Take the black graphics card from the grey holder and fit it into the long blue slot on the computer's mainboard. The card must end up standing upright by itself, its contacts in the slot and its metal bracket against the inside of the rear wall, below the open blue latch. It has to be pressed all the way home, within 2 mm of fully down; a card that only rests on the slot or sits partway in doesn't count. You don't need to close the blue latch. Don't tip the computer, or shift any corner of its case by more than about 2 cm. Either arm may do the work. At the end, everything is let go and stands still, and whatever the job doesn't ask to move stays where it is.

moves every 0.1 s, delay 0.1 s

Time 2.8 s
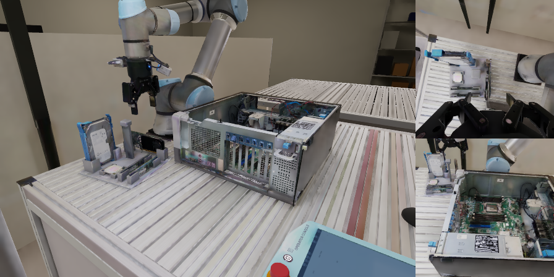C522 R448556449500600505543496590089

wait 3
R500511499
R498535501500498500500
R498558504
R499563506500497500500
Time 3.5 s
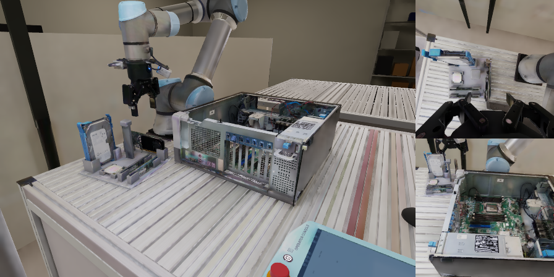C522 R448561449501600505543496590089

R499551506
R500534504
R500518503
R500509501
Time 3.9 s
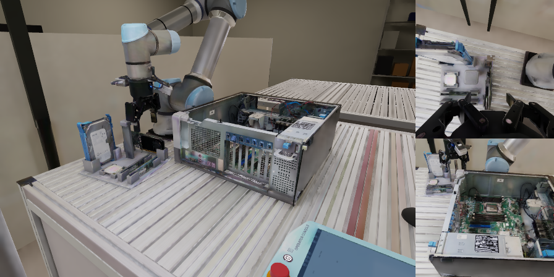C522 R448572450501600505541496591089

R500504500
hold
hold
hold
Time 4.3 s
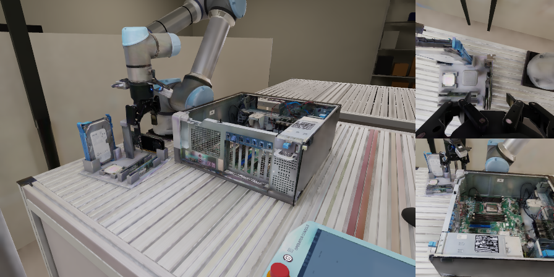C522 R448574450501600505541496591089

hold
hold
R500505500500500501460
R500511501500500501460
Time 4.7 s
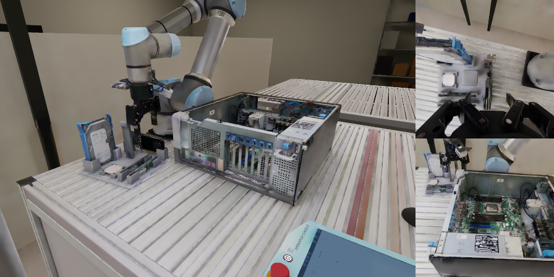C522 R448574450500600505541496591089

R500517501500500501460
R501521501
R501523501500499500467
R501523501499499500482
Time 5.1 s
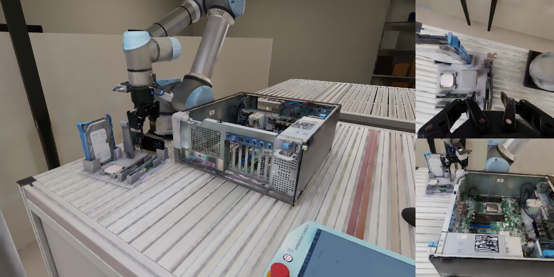C522 R448578450500600505541496591052

R501519501
R501516500499500500491
R501514500500500500491
R500510500500500500460
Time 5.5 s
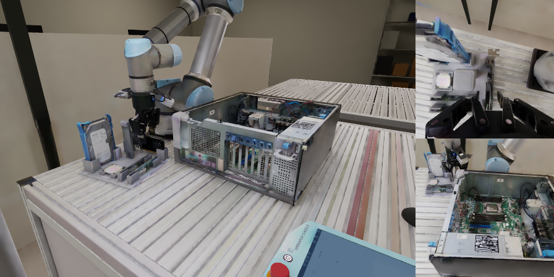C522 R448582450499600504540496591049

R500506500500500500460
R500503500500500500460
R500502500500500500460
R500501500500500500467
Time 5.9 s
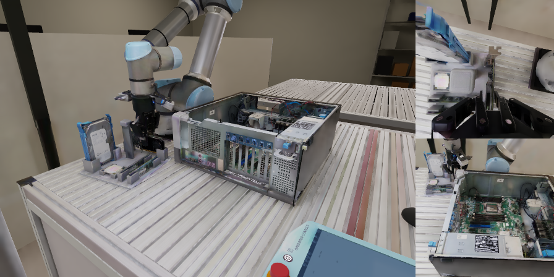C522 R448584450499600504540496591018

R500501500500500500482
R500500501500500500485
R501500501500500500485
R501500501500500500485
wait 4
R500494500
R500488500
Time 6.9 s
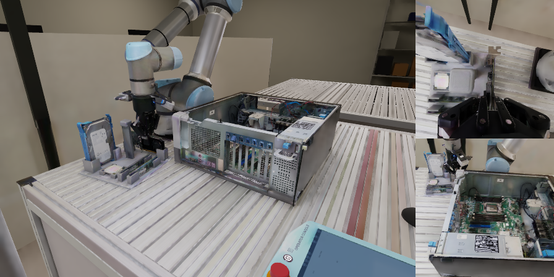C522 R448584450499600504540497591015

R499483499
R498478498
R498475497
R498474497
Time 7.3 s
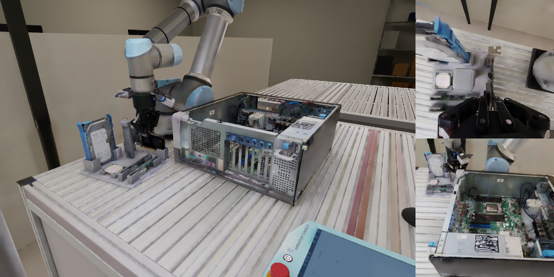C522 R449580451500600505540496591015

R498478497
R498483498
R498489498
R498493498
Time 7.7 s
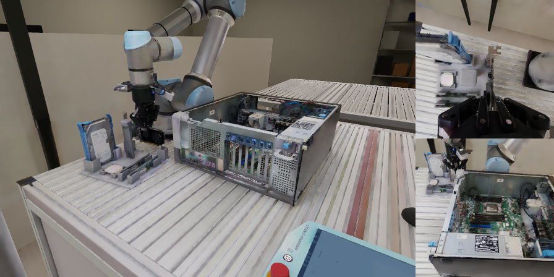C522 R449575450500600505540496591015

R498496498
R498497498
R498498498
R499498498
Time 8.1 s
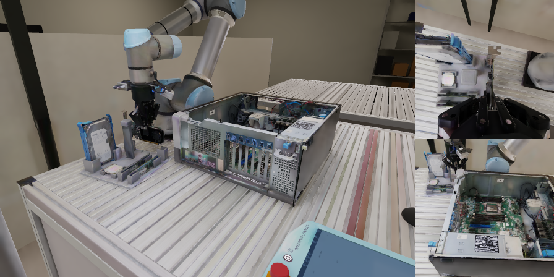C522 R448575450500600504540496591015

hold
hold
hold
hold
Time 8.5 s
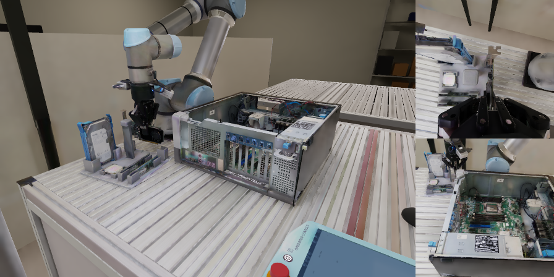C522 R448574450499600504540497591015

hold
R500492498
R499470494500498500490
R501439491500497500490
R505407492500495500490
R511386497500494499490
R517382504500494499490
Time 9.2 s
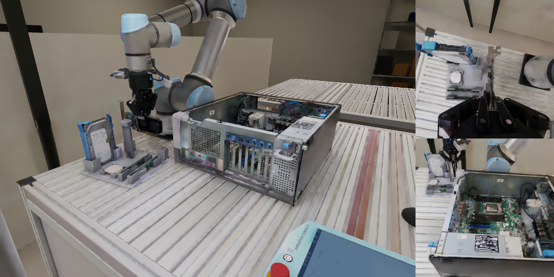C522 R448558447499600504538497592015

R518400508500495499490
R515430509500497500490
R510458507
R506478505
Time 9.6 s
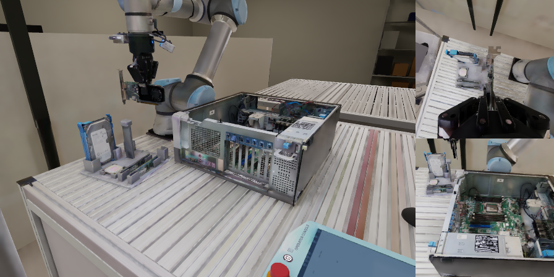C522 R452536449500600504534497594015

R503489503
R501495502
R501498501
hold
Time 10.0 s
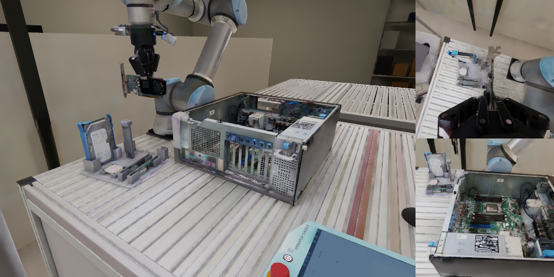C522 R453533449499600504534497594015

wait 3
R501500498500498500490
R506499494500495500490
R514497487500489499490
R525495478500482499490
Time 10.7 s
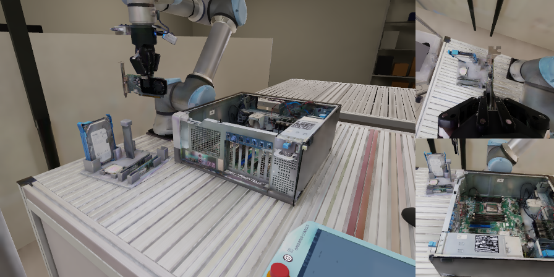C522 R454533449499600504532497595015

R538493470499474499490
R553493464499468499490
R568493460499462499490
R583493459499457499490
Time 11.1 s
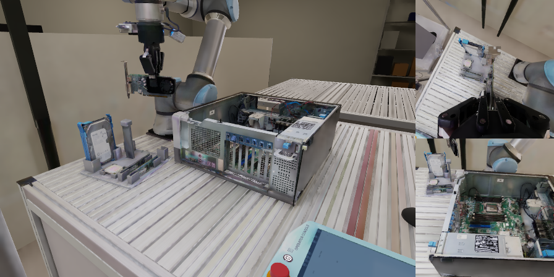C522 R463532441499600503510497599015

R598495462499454498490
R611497468499451498490
R622500477499450498490
R629502487499450498490
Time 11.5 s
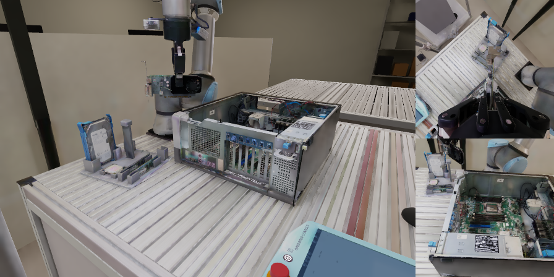C522 R487530432499600502472498596015

R601503495499462498490
R601505504499464498490
R599506512500466498490
R600507518500466498490
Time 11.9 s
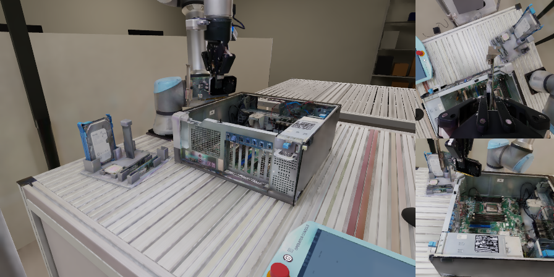C522 R513531431500600501441499581015

R596508523500468498490
R583508524500473499490
R563506521500480499490
R541504515500487499490
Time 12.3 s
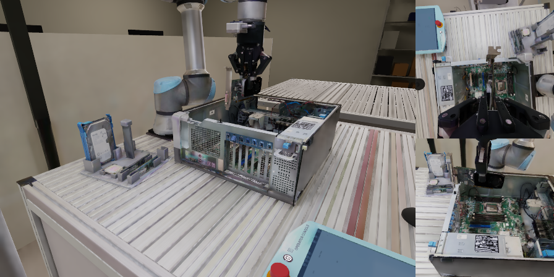C522 R535533436501600502423500564015

R524503509500492499490
R513502504500496500490
R506501502
R503500500
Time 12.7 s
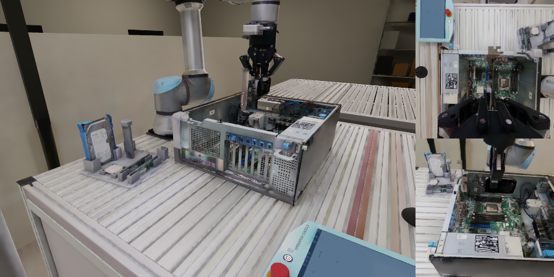C522 R540533439501600502419500558015

hold
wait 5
R500510498
R501534492500500499490
R501567487
